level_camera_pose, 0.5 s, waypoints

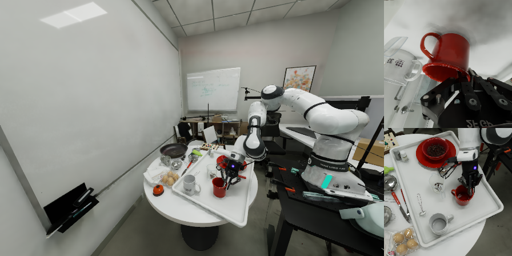R 184 512 525, -48 75 -46, 81 18 -56, 10. Camera 585, -1 26 97, 100 3 0
R546628381452575454581518444010

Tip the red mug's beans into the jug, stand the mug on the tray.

R546628381452575454581518444003
